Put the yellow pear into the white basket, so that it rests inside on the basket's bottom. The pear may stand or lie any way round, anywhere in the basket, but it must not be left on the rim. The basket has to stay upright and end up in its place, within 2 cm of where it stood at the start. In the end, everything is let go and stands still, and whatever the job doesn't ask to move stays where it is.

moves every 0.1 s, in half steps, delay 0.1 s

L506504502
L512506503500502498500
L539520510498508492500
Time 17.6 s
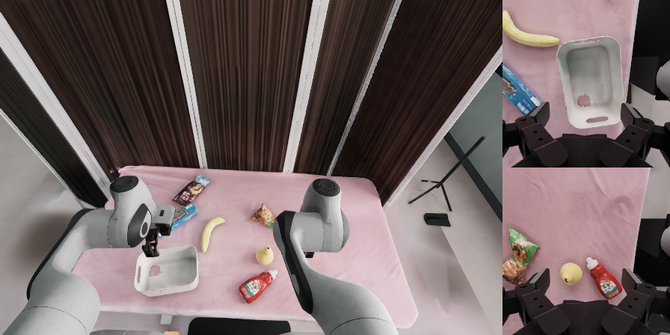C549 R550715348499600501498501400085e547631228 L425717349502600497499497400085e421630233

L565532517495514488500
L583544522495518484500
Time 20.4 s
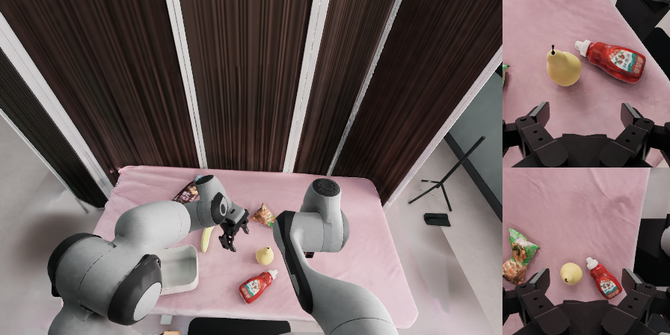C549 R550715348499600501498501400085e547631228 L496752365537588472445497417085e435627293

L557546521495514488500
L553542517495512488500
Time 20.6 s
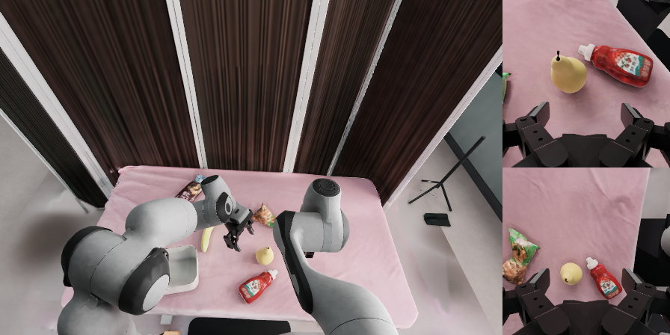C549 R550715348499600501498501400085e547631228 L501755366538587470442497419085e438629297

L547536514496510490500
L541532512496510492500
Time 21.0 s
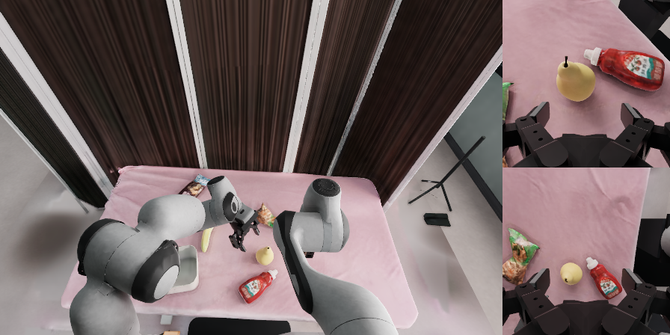C549 R550715348499600501498501400085e547631228 L506759367540586467438498421085e441632303

L528522507498506492500
L526520507496506492500
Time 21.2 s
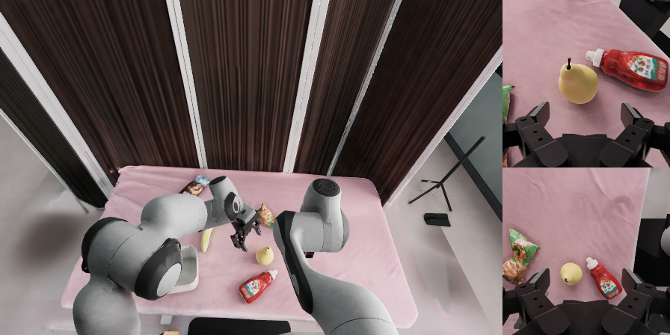C549 R550715348499600501498501400085e547631228 L508760368540585467437499422085e441633304

L526522507496506494500
L522518505496506494500
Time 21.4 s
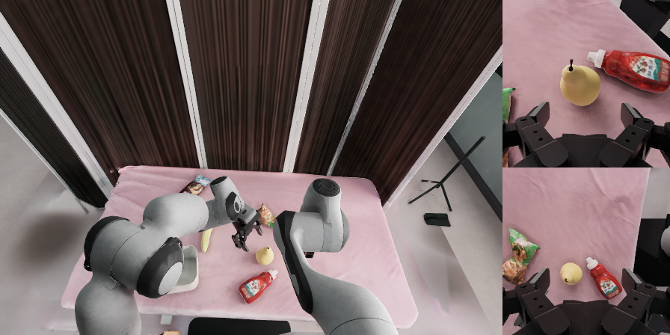C549 R550715348499600501498501400085e547631228 L509761368541585466437499423085e442634305

L518516503498506494500
L514512501498504494500
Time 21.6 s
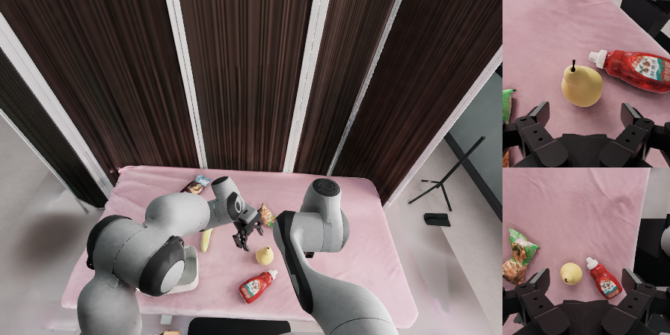C549 R550715348499600501498501400085e547631228 L510762368541585466436500423085e442635306

L512510501498504496500
L510508502
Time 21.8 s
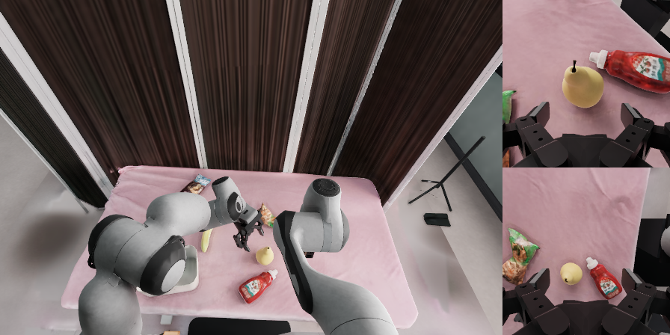C549 R550715348499600501498501400085e547631228 L510762368541584465436500423085e443635307

L510508502
L508508500
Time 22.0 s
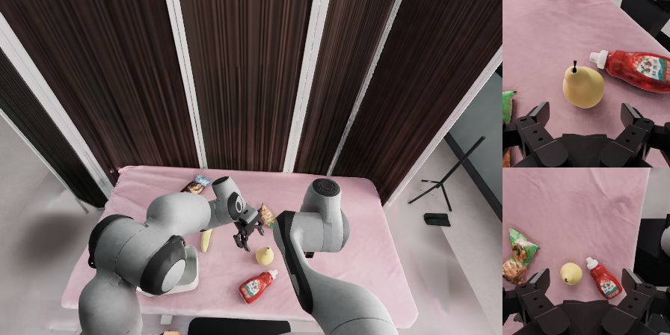C549 R550715348499600501498501400085e547631228 L511762368541584465435500424085e443635307

L506506500
L502502500
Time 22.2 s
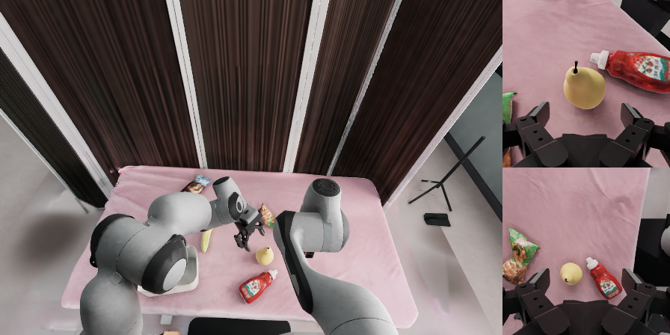C549 R550715348499600501498501400085e547631228 L511763368541584465435500424085e443636308

hold
hold
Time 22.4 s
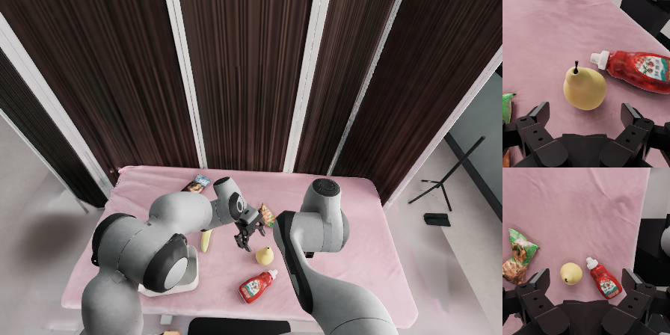C549 R550715348499600501498501400085e547631228 L512763368541584464434500424085e444636308

hold
hold
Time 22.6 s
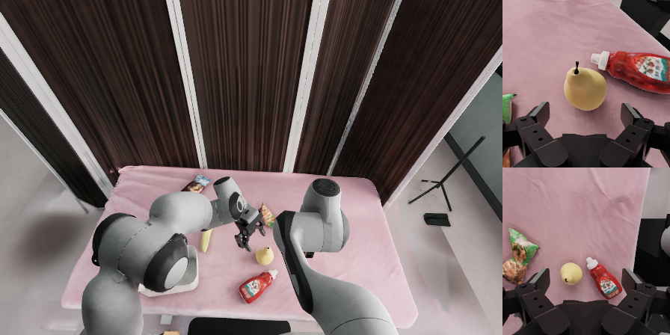C549 R550715348499600501498501400085e547631228 L512763369542584464434500424085e444636308

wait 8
L513522485
L529546475502500504500
L535560470504500504500
L541578470506498506500
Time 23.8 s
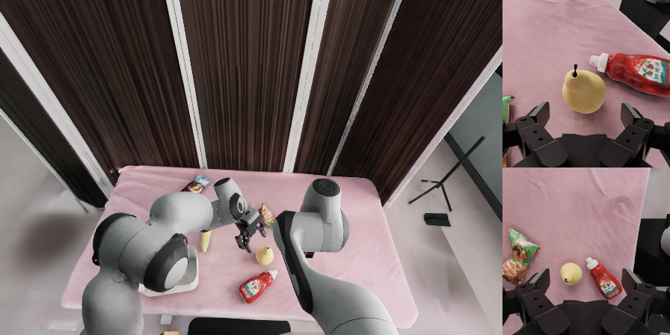C549 R550715348499600501498501400085e547631228 L513765367541583463434499425085e444637309

L541590472504498504500
L535586476504498504500
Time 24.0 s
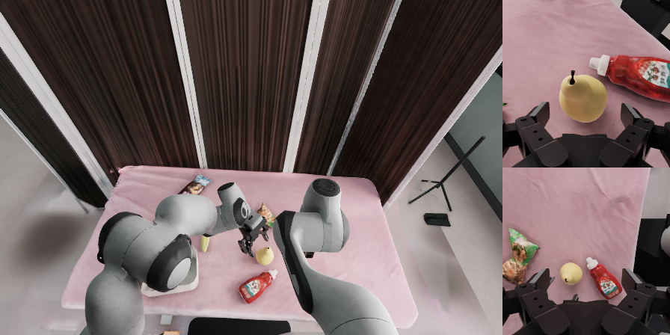C549 R550715348499600501498501400085e547631228 L516769364541584463434499425085e446638310

L529580483
L522562493
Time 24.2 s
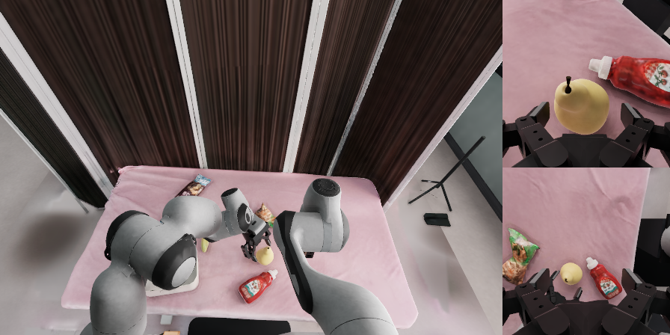C549 R550715348499600501498501400085e547631228 L518774361540584463434499425085e448640312

L516546499506498502500
L512530505506498502500
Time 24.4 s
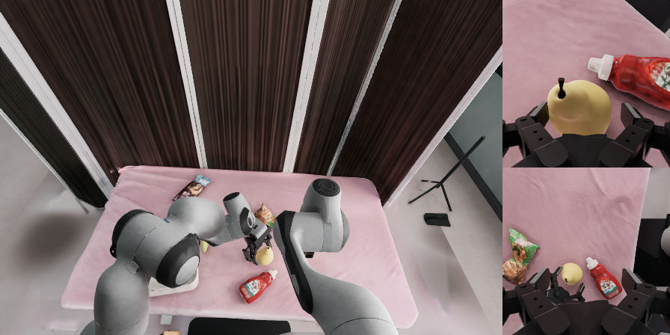C549 R550715348499600501498501400085e547631228 L520778360540584463434498425085e449642313

L510520509506498502500
L510516509506498502500
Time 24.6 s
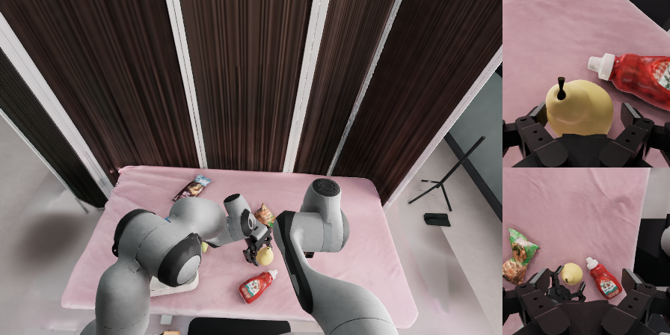C549 R550715348499600501498501400085e547631228 L520779359540584463434498425085e450642314

L510516509
L510516509
L510516507
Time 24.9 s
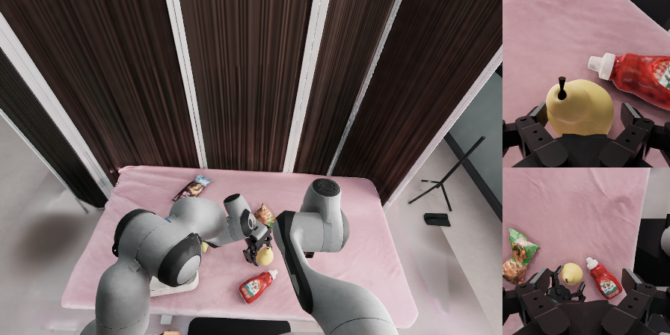C549 R550715348499600501498501400085e547631228 L520780360540584464435498424085e450642314

L510514505504500500460
L506512504502500500460
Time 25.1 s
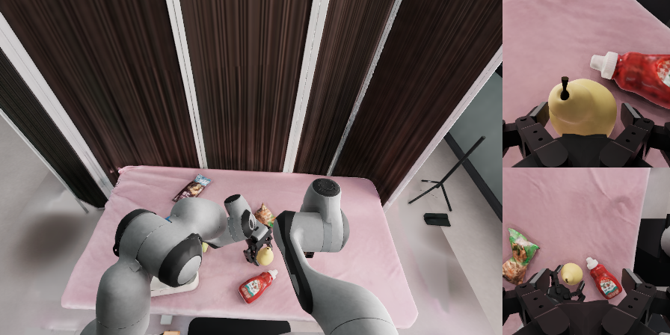C549 R550715348499600501498501400085e547631228 L520780360540585465435499424083e451643314

L504506504502500500460
L500502504500500500460
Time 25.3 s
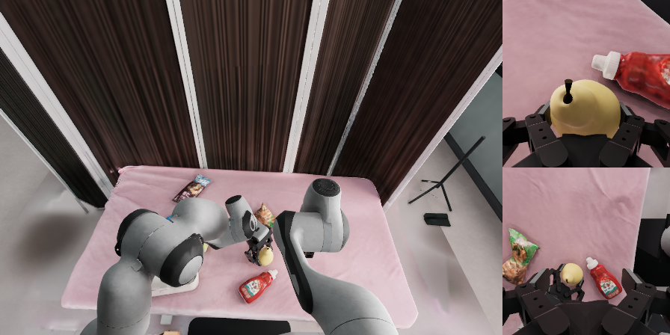C549 R550715348499600501498501400085e547631228 L521781360540585465435500424070e451643314

L498500502500500500460
L498500502500500500460
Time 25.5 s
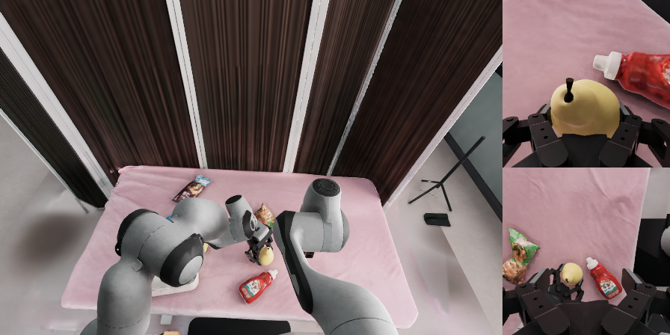C549 R550715348499600501498501400085e547631228 L521781360540585465435500424068e451643314

L492460500500500500460
L488420501
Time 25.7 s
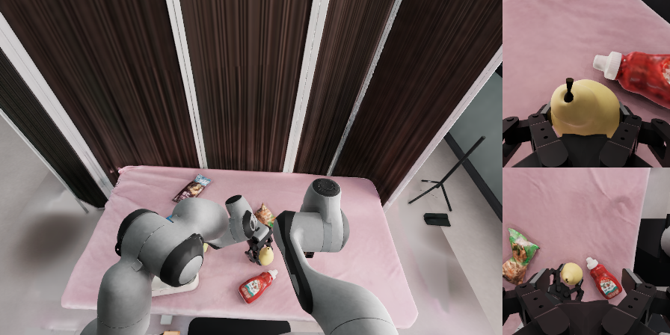C549 R550715348499600501498501400085e547631228 L521781360540585465435500424067e451643314

L474382495500504502490
L457354488500508504490
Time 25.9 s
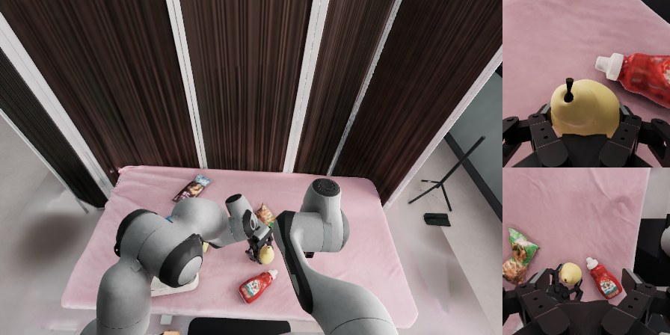C549 R550715348499600501498501400085e547631228 L522778361541585466435501424067e450642313

L431344479502510508490
L408348470502512510490
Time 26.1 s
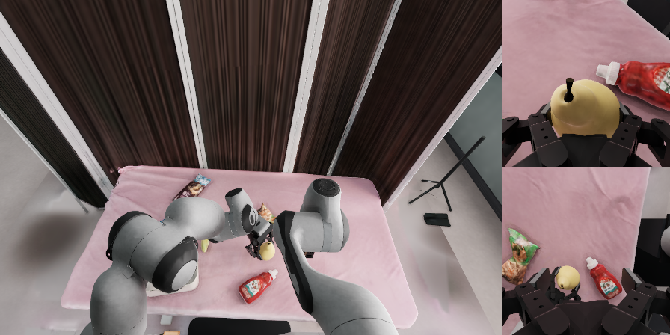C549 R550715348499600501498501400085e547631228 L522769362540585466433503426068e448638309

L418392466500508510460
L406406459501510512460
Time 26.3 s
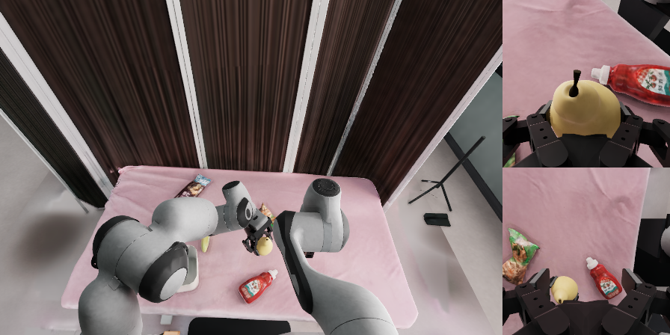C549 R550715348499600501498501400085e547631228 L518759363539586467430504429070e444633303

L396412455501512512460
L412434458499510512460
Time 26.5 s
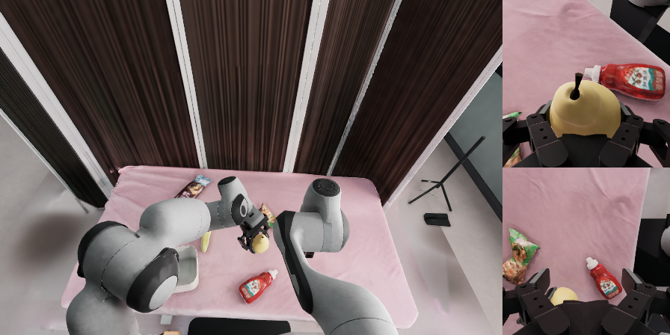C549 R550715348499600501498501400085e547631228 L513753362537587467428504431070e441630298

L432452465498504508490
L452472470498502508490
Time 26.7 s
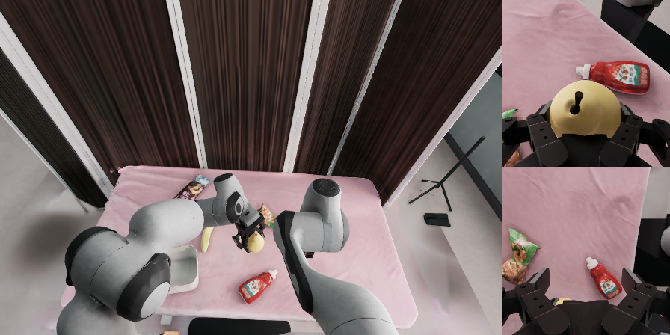C549 R550715348499600501498501400085e547631228 L509748361535588467426504433069e438628294

L464486470496502506460
L469490474496502506460
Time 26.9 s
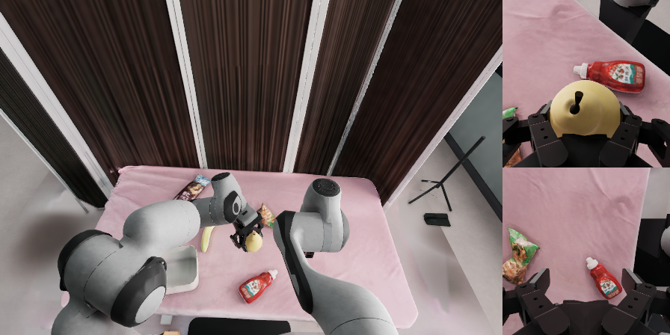C549 R550715348499600501498501400085e547631228 L507747360535588467426504433068e437627293

L471490475496502506460
L475488481
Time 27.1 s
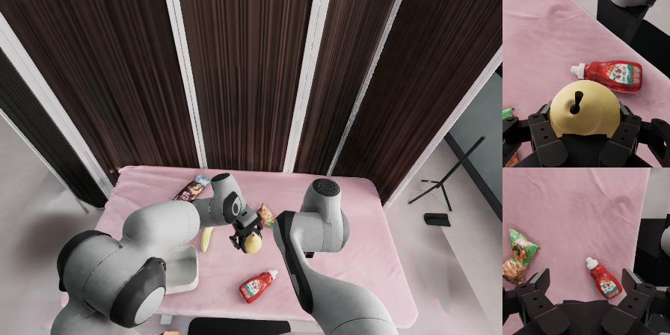C549 R550715348499600501498501400085e547631228 L506747359534588466426503433067e437627292

L481488489
L490490495
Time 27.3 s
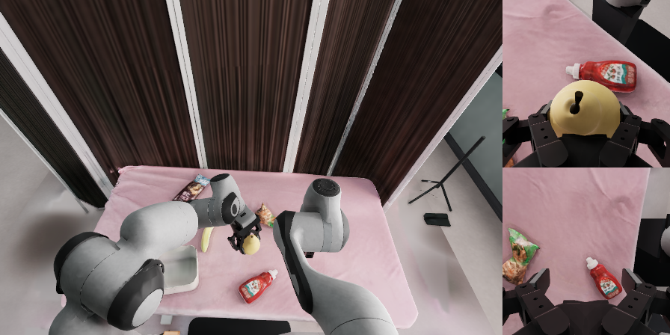C549 R550715348499600501498501400085e547631228 L505746358532588465425502434067e436627291

L496496498
hold
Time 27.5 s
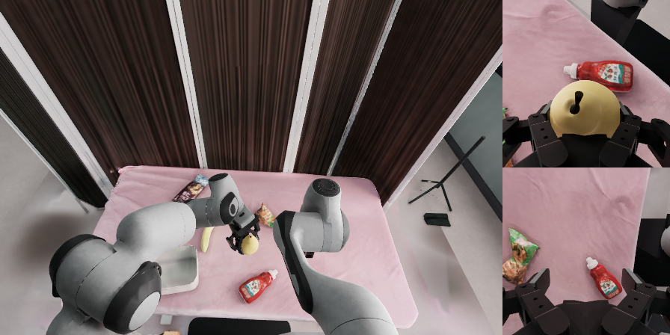C549 R550715348499600501498501400085e547631228 L503745357532588465425501434067e435626290

L502504502
L504504502
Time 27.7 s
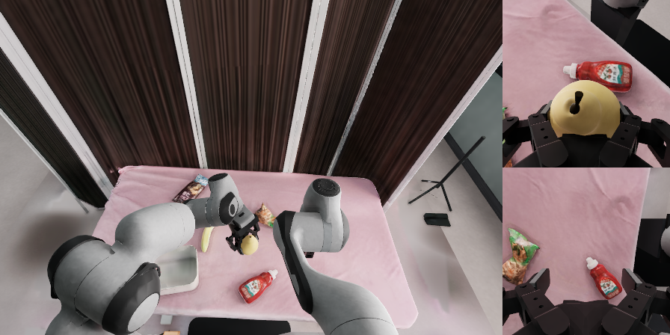C549 R550715348499600501498501400085e547631228 L503745357532588465425501433067e435626289

L504504502
L504504502
L504504502
L504504502
L504504502
L504504502
L476500497500502500490
L445496491502504502490
L417494484502506502490
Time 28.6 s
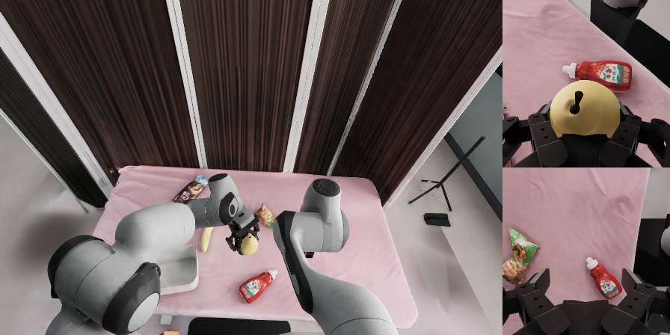C549 R550715348499600501498501400085e547631228 L502746357531588465425500433067e435626289

L421488484504506500490
L415482478504508498490
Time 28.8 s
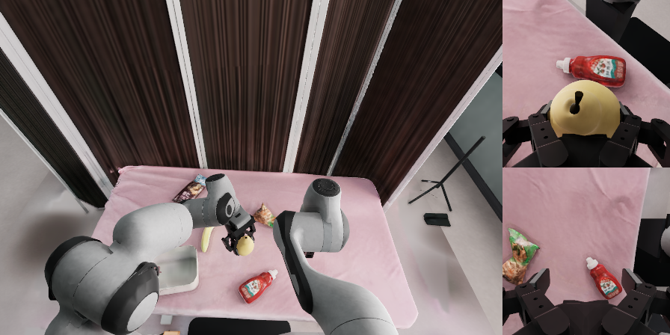C549 R550715348499600501498501400085e547631228 L497747356530589465425499434067e434626288

L411480474506510498490
L402480469506512498490
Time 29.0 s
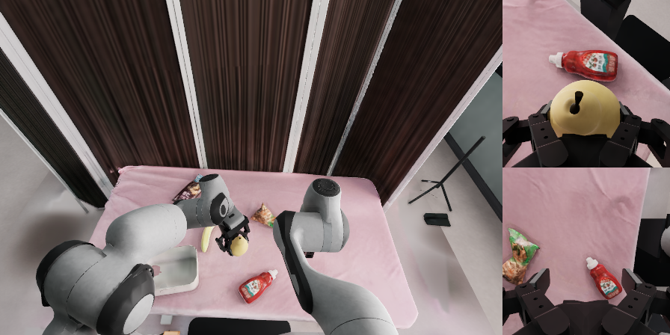C549 R550715348499600501498501400085e547631228 L492746356529589465425498434067e432625286

L419482472506510498490
L417484472506510498490
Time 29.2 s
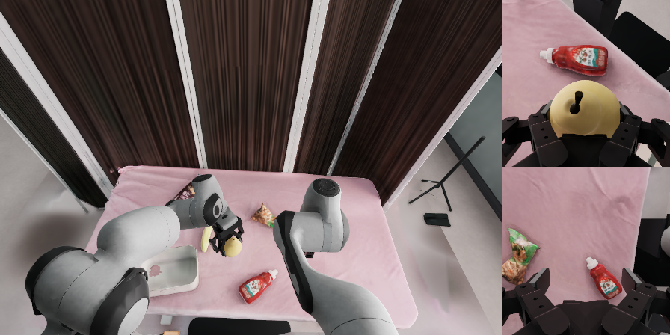C549 R550715348499600501498501400085e547631228 L485746355528589465423498436067e430624284

L412486470506512498490
L404488469506512498490
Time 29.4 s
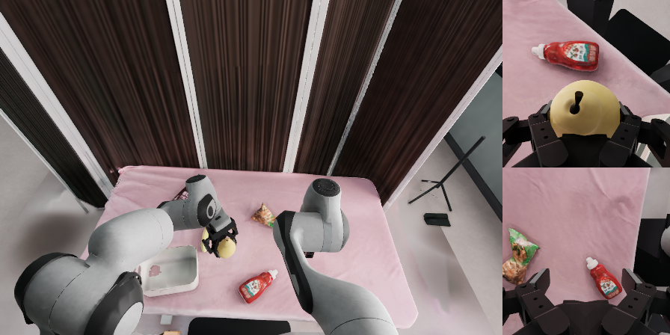C549 R550715348499600501498501400085e547631228 L480745353526590465422498437067e429623281

L421490474506510498490
L419490472506510498490
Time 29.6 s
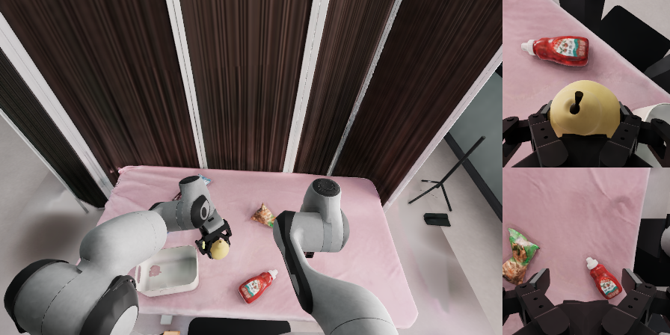C549 R550715348499600501498501400085e547631228 L473745352525590465421498438067e427623278

L414492470506512498490
L406494469506512498490
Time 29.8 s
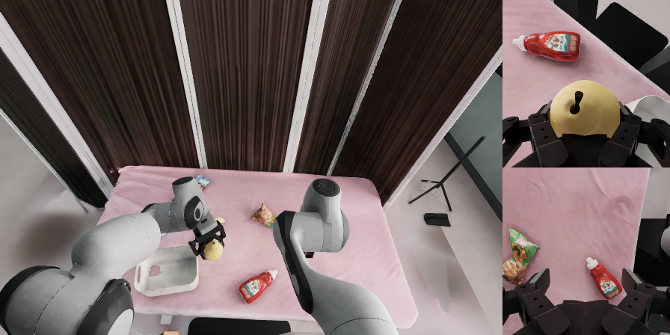C549 R550715348499600501498501400085e547631228 L467745351524591465420498440067e425622276

L423494472506510496490
L423496472506510496490
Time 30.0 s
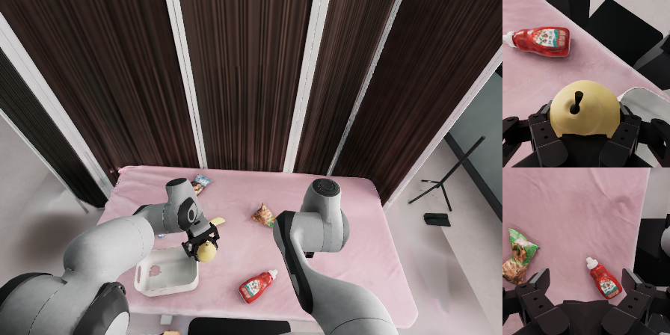C549 R550715348499600501498501400085e547631228 L461745350522591465419498441067e424622273

L418500470506512496490
L410502468506512498490
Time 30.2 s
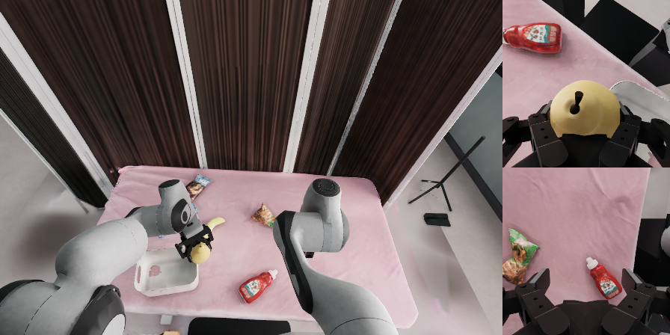C549 R550715348499600501498501400085e547631228 L455746348522591466418498442067e423622271

L427500474506510496490
L427506474506510496490
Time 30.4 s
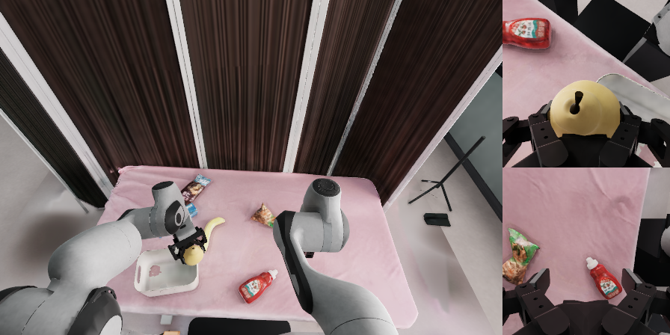C549 R550715348499600501498501400085e547631228 L449747347520592466417498444067e422622270

L423510472506512496490
L414516470506512498490
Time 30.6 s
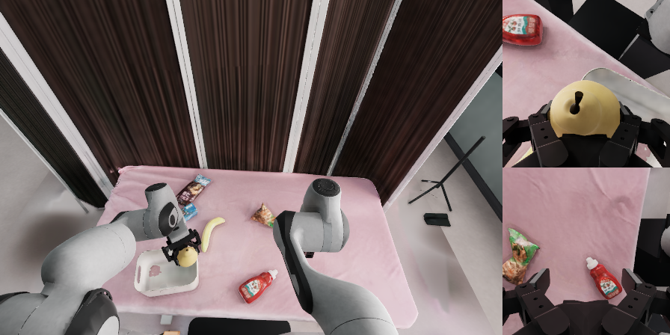C549 R550715348499600501498501400085e547631228 L443747346520592466416498445067e421622268

L431514475506510498490
L435526479508510496490
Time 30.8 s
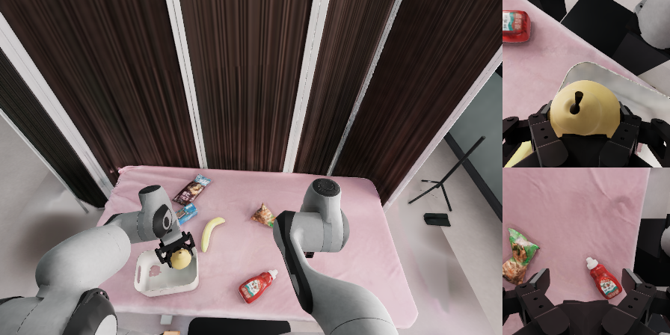C549 R550715348499600501498501400085e547631228 L437749344518592465415497447067e420622267

L437540481510510498490
L429552481510512498490
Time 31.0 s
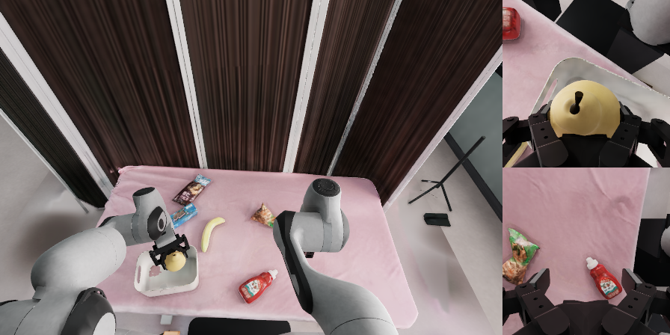C549 R550715348499600501498501400085e547631228 L432750342518592465415497448067e420622267

L443546485508510498490
L459562490508508498490
